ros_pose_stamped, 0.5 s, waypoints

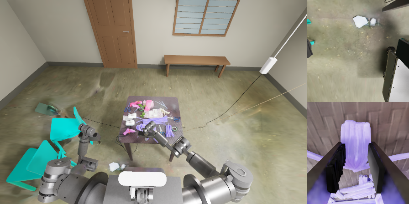R 544 23 18, 29 -3 -96, 9 100 0, 25. L 426 533 120, 5 1 -100, -1 -100 -1, 96. Camera -127 -32 1306, 68 0 -73, 1 -100 2
right_pose: {position: {x: 0.5436, y: 0.0226, z: 0.0179}, orientation: {x: 0.047, y: 0.988, z: -0.009, w: 0.146}}
right_gripper: {position: 0.0246}
left_pose: {position: {x: 0.4261, y: 0.5325, z: 0.1198}, orientation: {x: -1.000, y: 0.004, z: -0.025, w: 0.003}}
left_gripper: {position: 0.0960}

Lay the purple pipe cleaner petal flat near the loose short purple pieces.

right_pose: {position: {x: 0.5437, y: 0.0232, z: 0.0183}, orientation: {x: 0.047, y: 0.988, z: -0.008, w: 0.146}}
right_gripper: {position: 0.0482}
